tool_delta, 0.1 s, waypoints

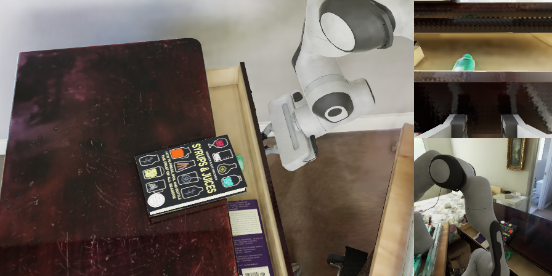R 147 1062 755, -81 57 -11, -13 0 99, 30. Camera 978, 0 81 59, 100 0 0

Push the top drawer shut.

R529501545500499500502
